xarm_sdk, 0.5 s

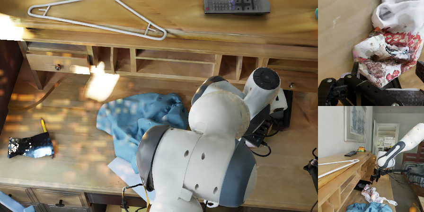R 599 -98 129, 18 2 -98, 33 94 8, 83. Camera -188 -26 1352, 54 14 -83, 26 -97 0
arm.set_servo_cartesian([599.2, -97.8, 128.9, 175.3, 9.3, 159.8])
arm.set_gripper_position(850)

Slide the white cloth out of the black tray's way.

arm.set_servo_cartesian([594.3, -89.7, 112.9, 174.7, 8.8, 159.5])
